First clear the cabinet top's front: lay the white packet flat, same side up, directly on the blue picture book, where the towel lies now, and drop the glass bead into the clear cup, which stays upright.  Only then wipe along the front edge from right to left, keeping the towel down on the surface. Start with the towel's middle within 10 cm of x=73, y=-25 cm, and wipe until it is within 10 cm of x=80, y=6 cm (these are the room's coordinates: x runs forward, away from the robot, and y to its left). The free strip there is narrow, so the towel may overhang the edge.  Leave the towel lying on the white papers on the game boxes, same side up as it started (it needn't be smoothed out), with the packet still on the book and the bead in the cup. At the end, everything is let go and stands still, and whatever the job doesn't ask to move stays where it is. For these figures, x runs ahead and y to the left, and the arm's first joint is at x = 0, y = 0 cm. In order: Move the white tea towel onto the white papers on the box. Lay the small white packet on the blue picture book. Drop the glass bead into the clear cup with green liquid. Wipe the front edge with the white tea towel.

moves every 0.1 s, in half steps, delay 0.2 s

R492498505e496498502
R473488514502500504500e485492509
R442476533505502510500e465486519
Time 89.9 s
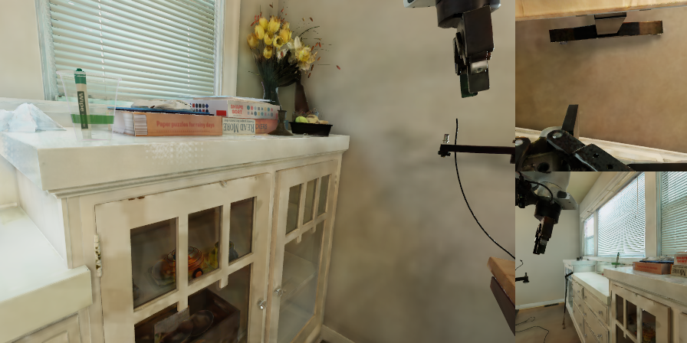C511 R582488359521597488449501414089e672403311

R404458556509502515500e440476533
R366444579512504519500e414470549
R331434600512504521500e385466563
R301432618514506523500e360466577
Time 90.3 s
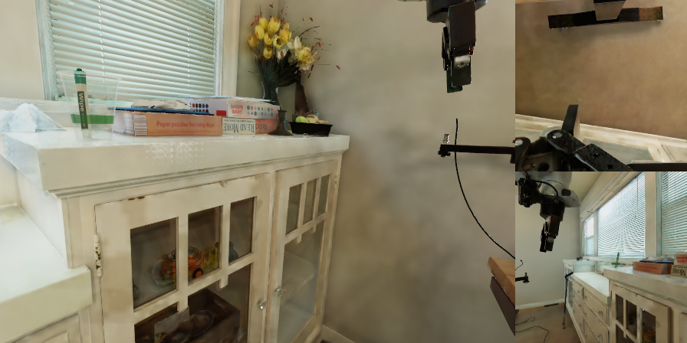C511 R575485363516598491449501414089e669402313

R276432634516508525500e339472589
R330454604511506517500e369482573
R318456611511506517500e362494575
R299454622516506523500e352506580
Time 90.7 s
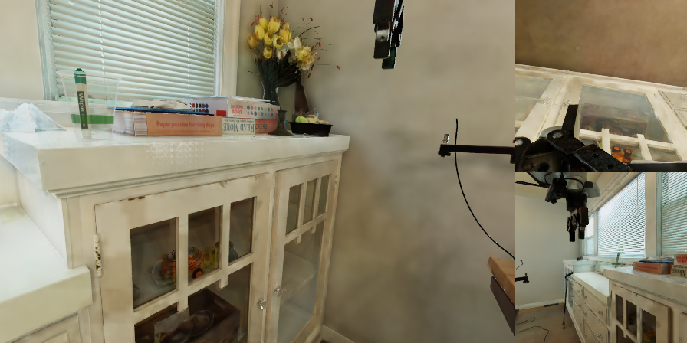C511 R549475378501600499447500415089e655398321

R264446641520508530500e334520587
R320462611516506521500e367520569
R310470613516506521500e357534574
R299474620520506524500e351550574
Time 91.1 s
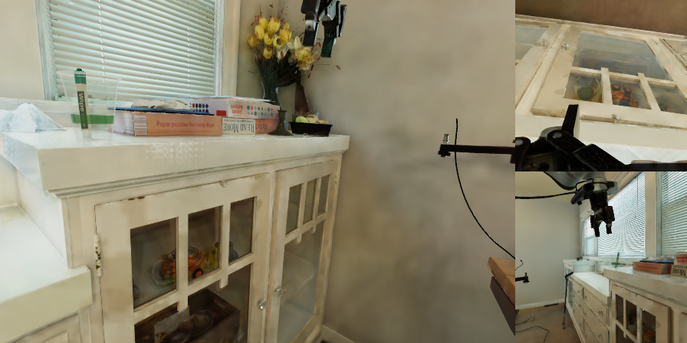C511 R522469394488599507446499416089e637398330

R276470634522506530500e340568579
R272478635525506532500e336584579
R279488626524506530500e339598575
R294496613524504528500e351606568
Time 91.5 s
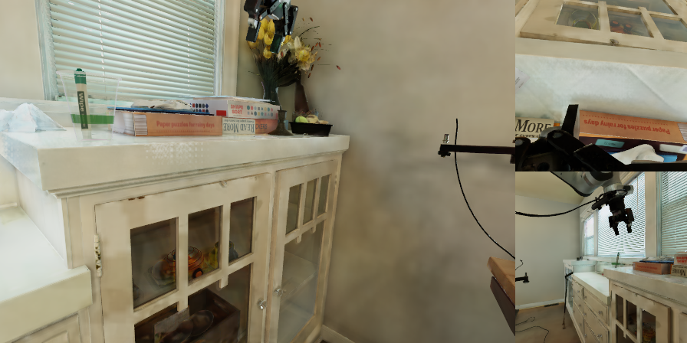C511 R495465409474595515444498417089e618404340

R317498597522504526500e366608559
R342498583522502524500e386606549
R369494569520502521500e405596538
R398492552517502517500e426582530
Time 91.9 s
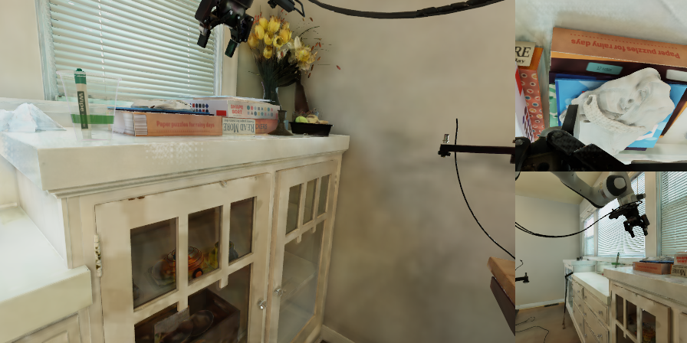C511 R468466423461589525444498417089e600415349

R427488538513504513500e445562520
R452486526509504509500e465542513
R471486518506504506500
R483484513506502504500
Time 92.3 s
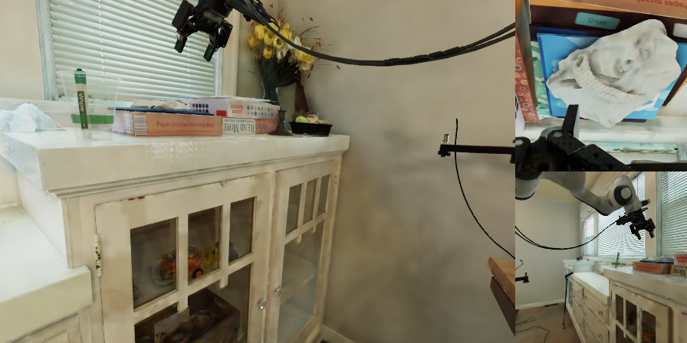C511 R455467430454584530444499417089e591425353

R489486511506502502500
R491488511
R491492511
R493496509
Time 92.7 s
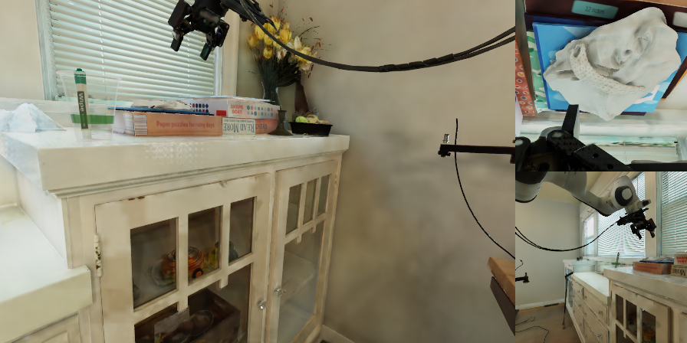C511 R453466430453583531444499417089e589427353

R494498506
hold
hold
hold
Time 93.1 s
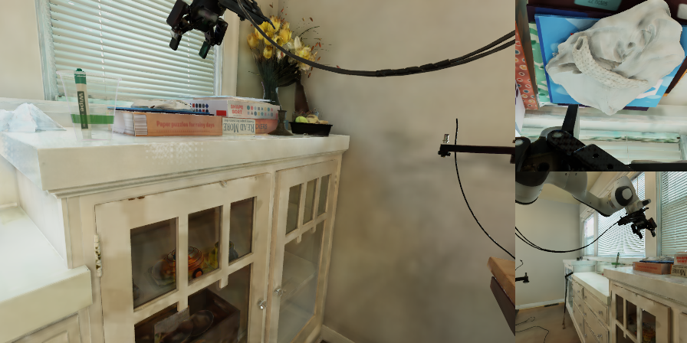C511 R452465431453582533443500418089e588428354

R504500498
R504500498
R504502498
R504502498
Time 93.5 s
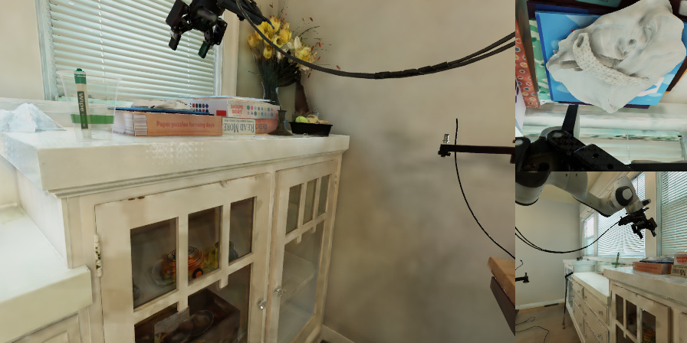C511 R452465432453582533443500418089e588428354

R504502498
R504502498
R504500498
R504500498
R484520505502496506460
R467538513505494510460
R447560520509490515460
R434574527512486519462
R436572527512484519471
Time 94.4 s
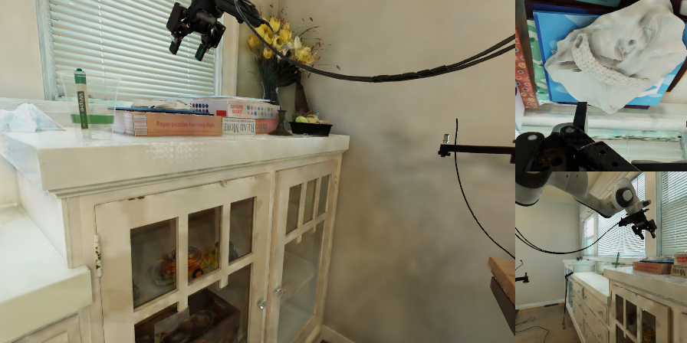C511 R450467432452581533443500418073e587430354

R436570527510484519480
R440560527510484519489
R450540524507486517500
R456534522505488516500
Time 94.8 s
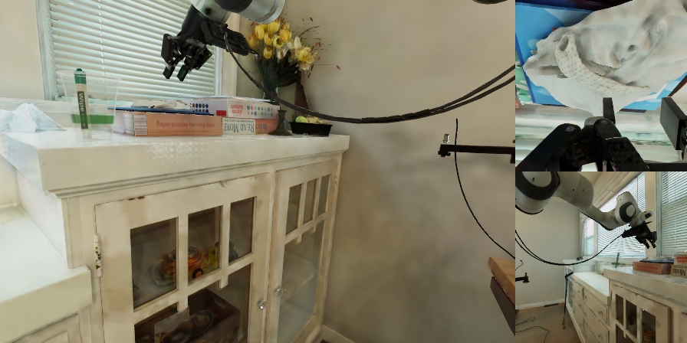C511 R442479435445576535447501415040e583436356

R461530519503490512500
R467524517501492510500
R469520516501494510500
R473518514501494510500
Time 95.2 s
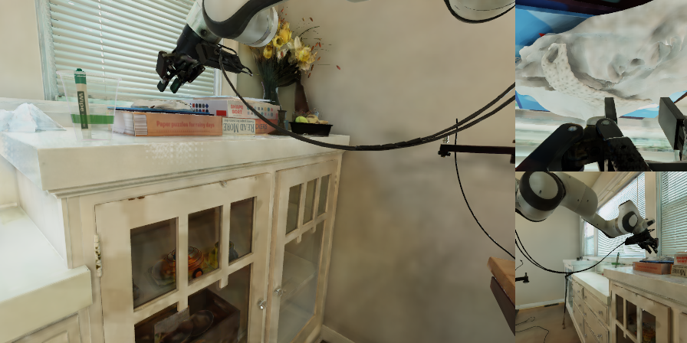C511 R438486437441573536450502414039e580443359

R475514514501494510500
R477514514501494510500
R481510514501494510500
R483510511499494510500
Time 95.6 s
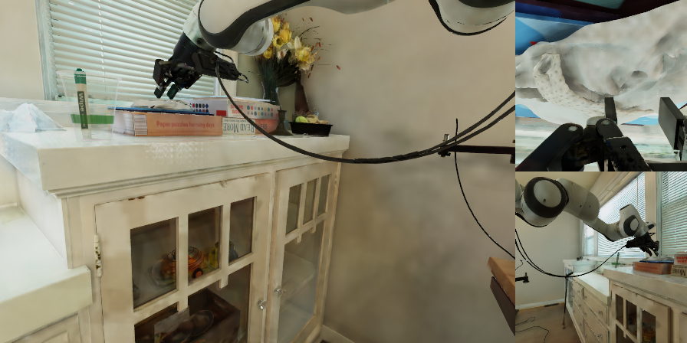C511 R435490438441572536450502413039e578447359

R487512511499494508500
R489512509498494506500
R489510509498494506500
R491508509498494506500
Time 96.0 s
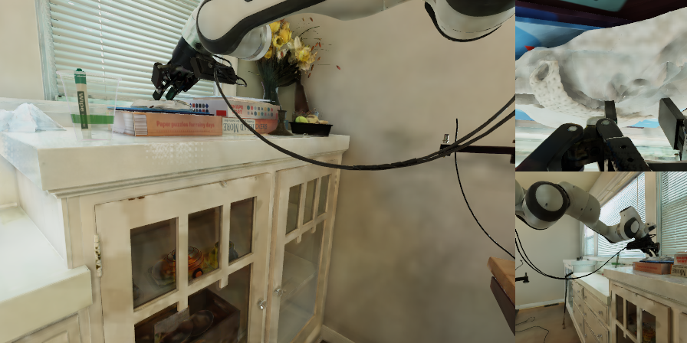C511 R434491439440571536450502413039e577449360

R493508509498494506462
R493508509498496506462
R493508509498496506464
R497508510500496504473
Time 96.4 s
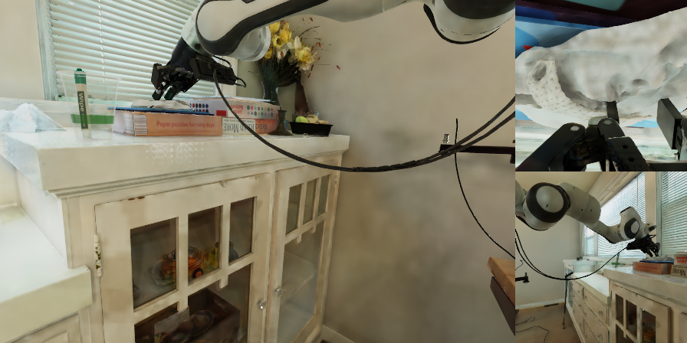C511 R434492439439571536450501413032e577450360

R499512510500496502482
R500514506500498500491
R500512502500500500491
R500510500500500498491
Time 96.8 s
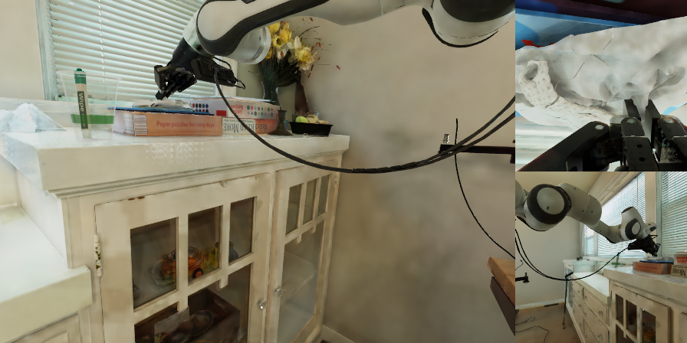C511 R433491440437570534452500412010e577451361

R502508498
R502508498
R502508498
R502508498
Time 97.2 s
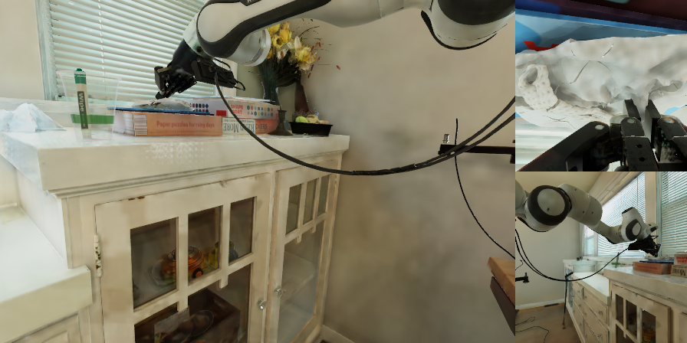C511 R433492440437569534452500412010e577452361

R502508498
R502508498
R502508498
R502506496
R502506496
R502506496
R502506496
R502506496
R502506496
R502506496
R502506496
R502506496
R502506496
R508478497
R512448497
R520402496500500500491
R526358496
R532320493502500504491
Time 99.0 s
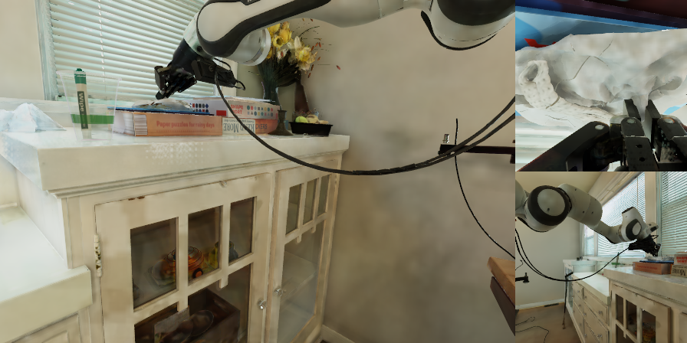C511 R433491441437569535452500412010e577451361

R529348488
R531346484500500506491
R537348491502500506491
R546338498503500508491
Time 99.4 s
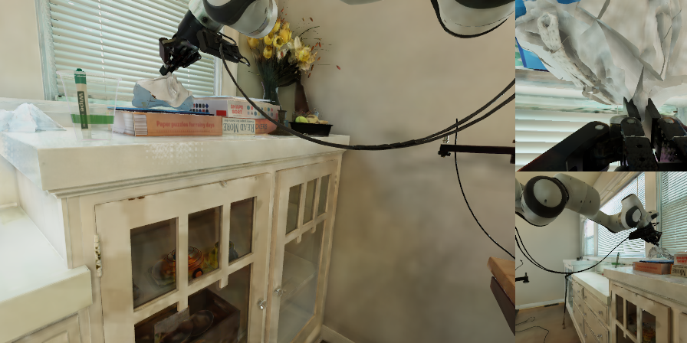C511 R435473442435567536452501412010e580446361

R568348527502506506491
R584360549500512504491
R589398561498516502491
R585430563498518500491
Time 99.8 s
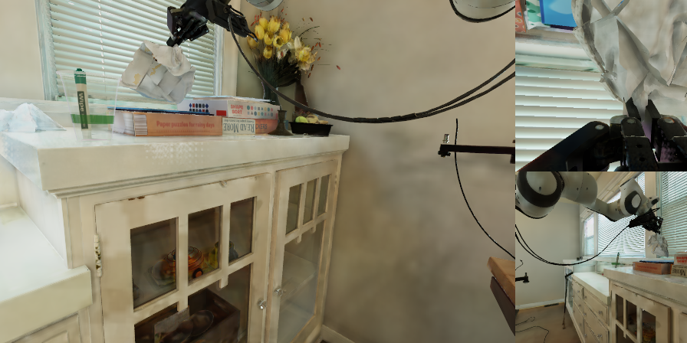C511 R440454446433563539450501413010e583440361

R581452562498518498491
R563466541496516498491
R563468539496516498491
R566464543496518500491
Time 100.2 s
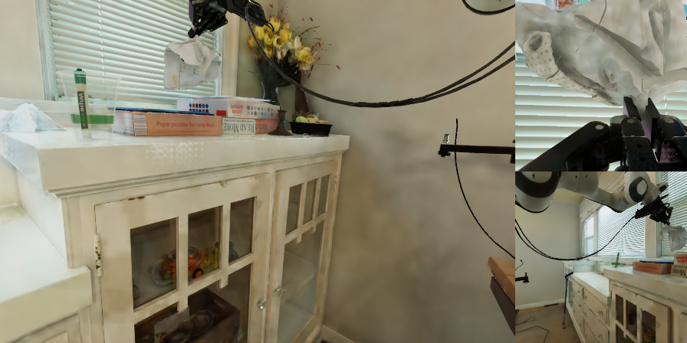C511 R451447458436563544444501417010e587437364

R572460552496520500491
R565460541496518502491
R568458543496518502491
R568458547496518504491
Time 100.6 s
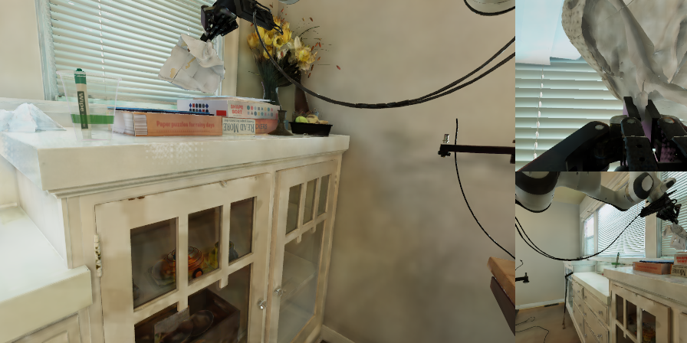C511 R458447467439563548439502421010e589437366

R572458552496520504491
R563460541496518504491
R564458543498518506491
R564456547501518508491
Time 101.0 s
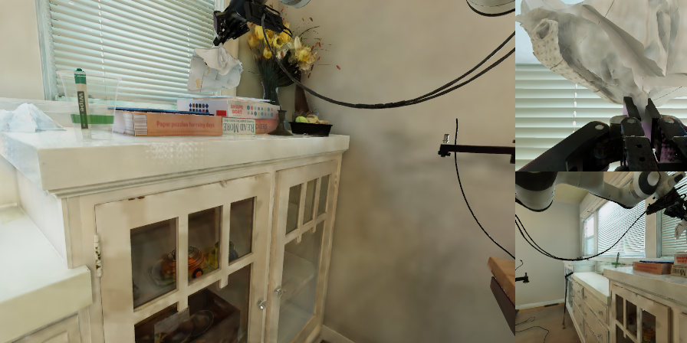C511 R466447477443563552434502425010e591436368

R569456555501520508491
R560456545501518508491
R560456547503518510491
R560454551505518512491
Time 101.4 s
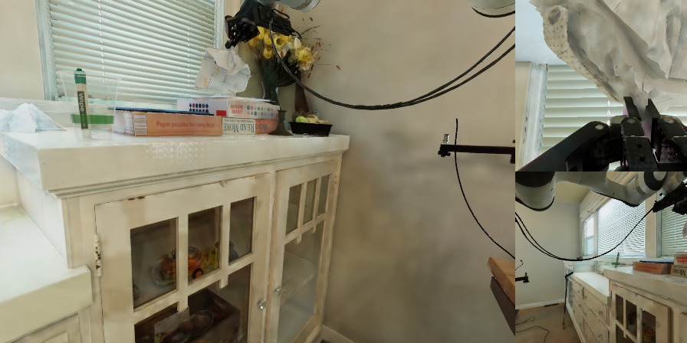C511 R474446486446563556429502429010e593436371

R563456559505520514491
R554460548505518514491
R554462552507518513491
R555462556507518515491
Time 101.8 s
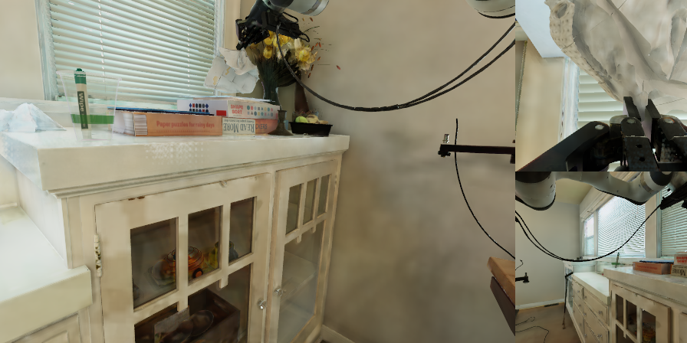C511 R482445495449560561424502435010e595436373

R561462563509520515491
R552464552507518515491
R552462554509518515491
R553460556511518517491
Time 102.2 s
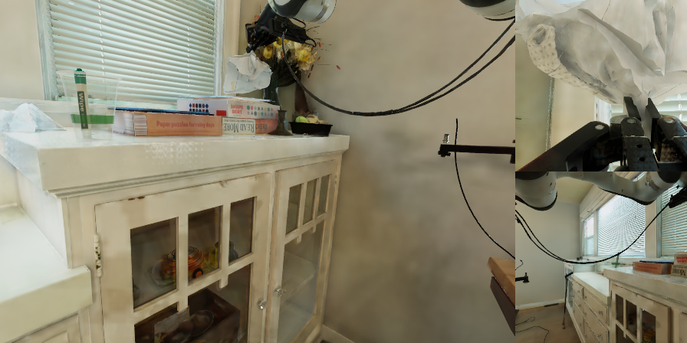C511 R490444505451556566420501440010e597437375

R555458560514518519491
R551472556511518517491
R544486549509516515491
R518510521501512508491
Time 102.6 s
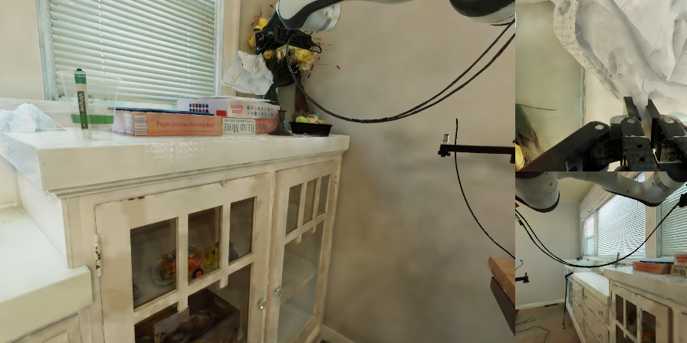C511 R497444514453551572416500446010e598439378

R498528496494508502491
R475526468490506499491
R462520447486504497491
R454508429486504495491
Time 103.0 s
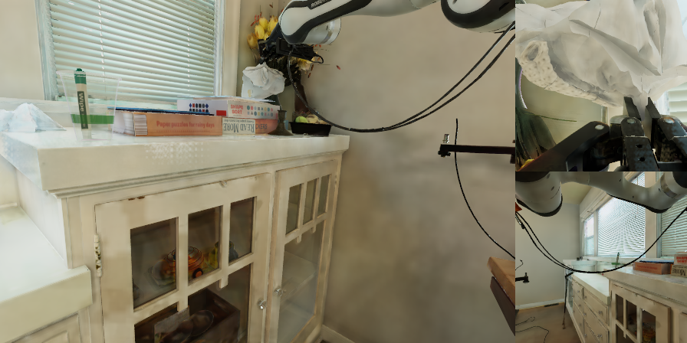C511 R500451519456551574414499449010e598442380

R454496421485506493491
R457490419485506493491
R461486419487508493491
R466482420489508493491
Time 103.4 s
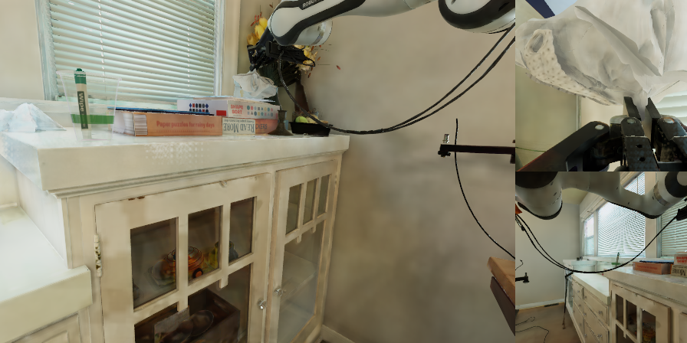C511 R491459510456558569415498448010e594443377

R470480422489508493491
R470480422491508493491
R472480422492508495491
R476482430494508494491
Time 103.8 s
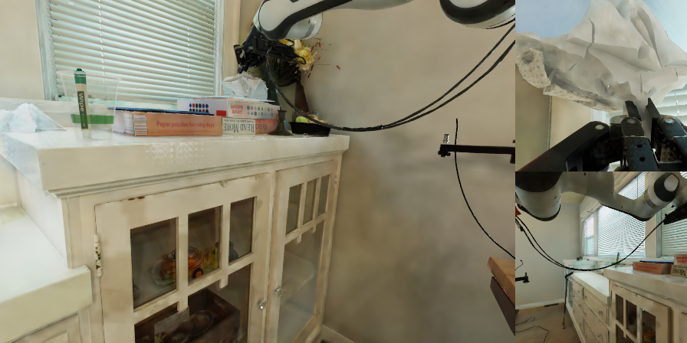C511 R482463498458564564415498447010e591442373

R481486437494510494491
R502498470496510496491
R518508499498510496491
R532514524500510498491
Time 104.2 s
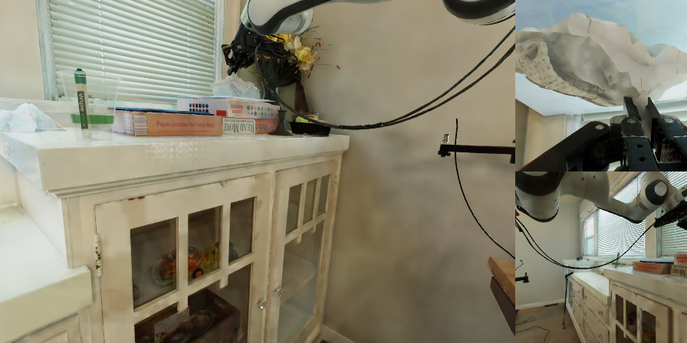C511 R474466488460568561416498446010e588442370

R537516533502510498491
R535510531502508500491
R528498526502508502491
R522490520504506504491
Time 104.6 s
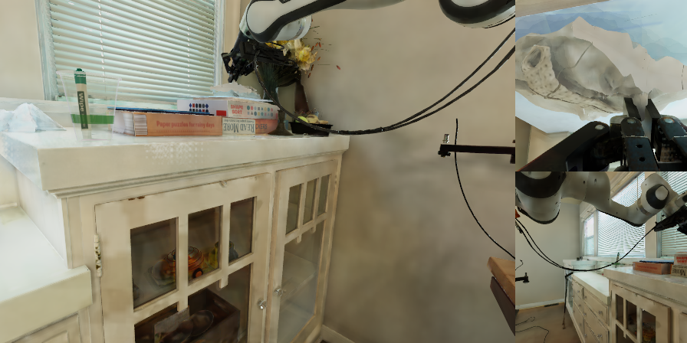C511 R476473490463571560415500448010e587444370

R517484517504504504491
R517486515504504504491
R519490515
R519494517
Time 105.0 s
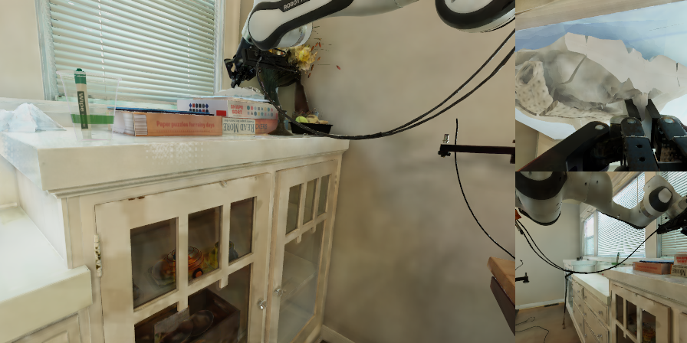C511 R478476492463571561414500449010e588445372

R519498517
R519496513500504500529
R517496509500504500529
R517494507500504500528
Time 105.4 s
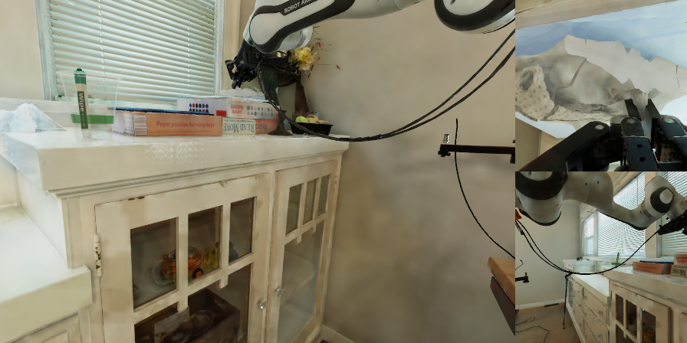C511 R478476494463570561414500449010e588445372

R514490505500502500519
R514488505500502500511
R512486505
R512486503
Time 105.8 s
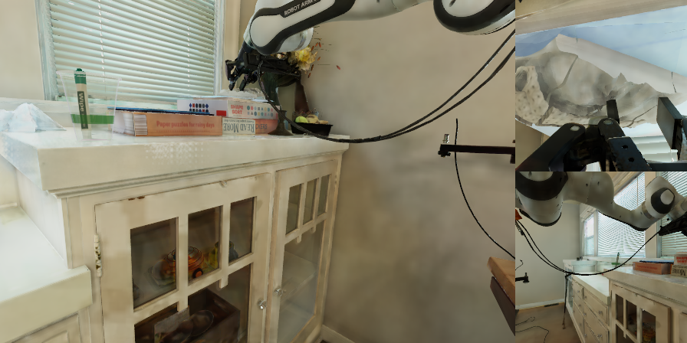C511 R479477494463570561414500449037e588446372

R508486499
R506486498
R504486494
R502488494
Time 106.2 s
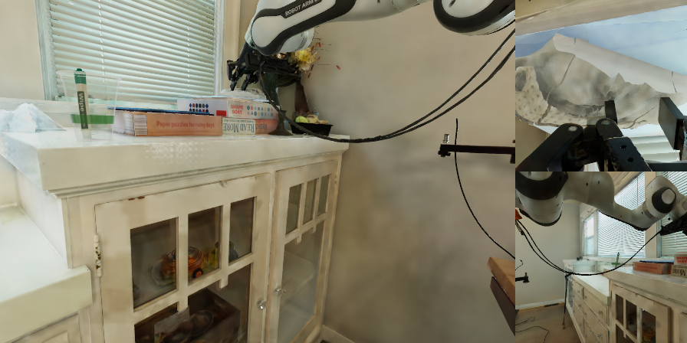C511 R480477496464570562414500450039e588445373

R502492494
R502496494
R500498494
R500500496
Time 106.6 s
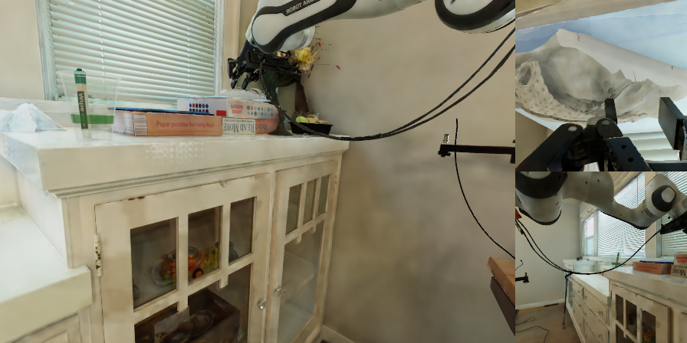C511 R481475496464570562414500450039e588445373

hold
hold
hold
hold
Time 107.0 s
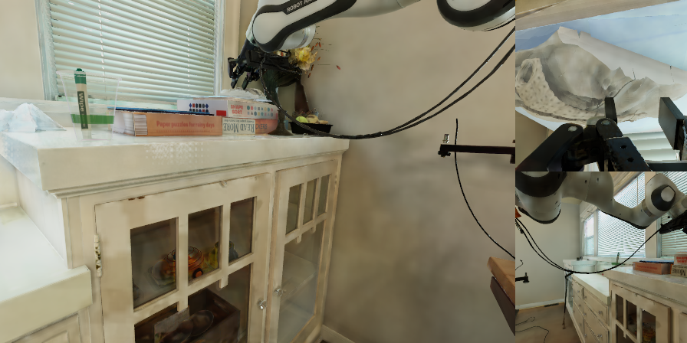C511 R481475495464570562414500449039e589444372

hold
hold
hold
hold
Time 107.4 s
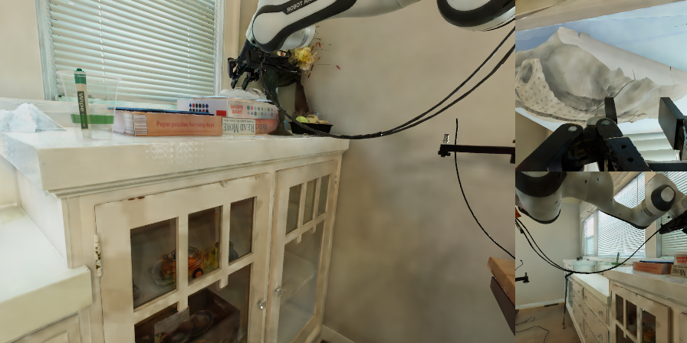C511 R481475495464570562414500449039e589444372

hold
hold
hold
hold
